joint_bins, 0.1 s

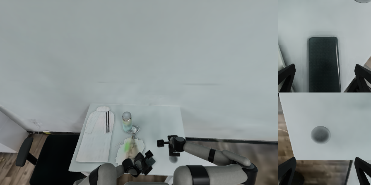R joints -53 74 -75 -141 -7 58 -57, 293 -211 164, 0 -1 -100, 100 -10 0, 89. L joints 4 52 -55 -144 27 56 19, 246 -31 61, 32 -49 -81, -83 -56 1, 89. Camera -60 14 1180, 66 -2 -75, -6 -100 -3

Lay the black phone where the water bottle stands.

128 128 128 128 128 128 128 252 128 128 128 128 128 128 128 252
